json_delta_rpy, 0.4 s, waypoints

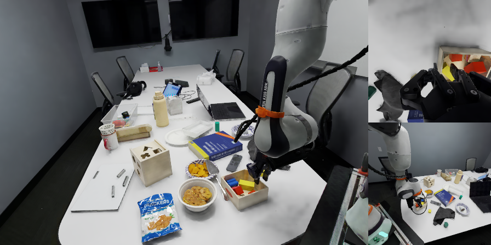R 326 -54 72, 6 -1 -100, 42 91 1, 38. Camera 91 546 618, 66 -62 -42, -71 -70 -9

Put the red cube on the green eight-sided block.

{"arm": {"position": {"x": 7.7, "y": 35.4, "z": 13.4}, "rotation": {"roll": 0.2, "pitch": -0.2, "yaw": 8.2}}}
